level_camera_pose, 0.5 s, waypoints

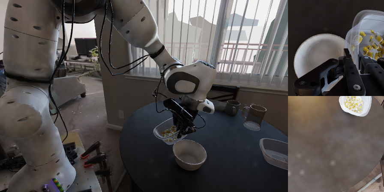R 158 451 545, -20 98 8, -46 -17 87, 12. Camera 624, 0 42 91, 100 1 0
R539613386480598508454483587012

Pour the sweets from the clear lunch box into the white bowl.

R563601353506599491492509599000
